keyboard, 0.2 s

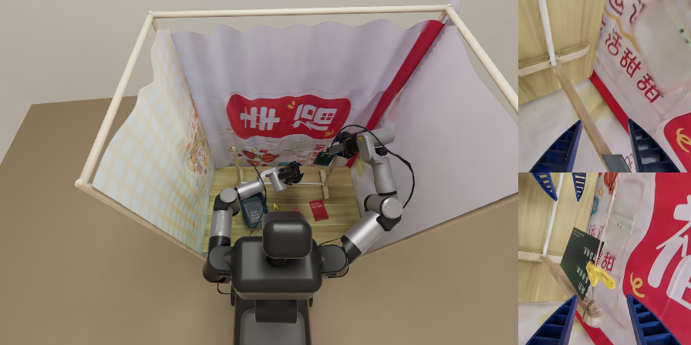R 368 954 652, -23 86 45, -26 -50 83, 50. L 229 1182 653, 59 61 53, -23 -50 84, 46. Camera 1456, -2 88 47, 100 2 0

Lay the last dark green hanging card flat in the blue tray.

L> d17 r30 w3 k2 q3 l9
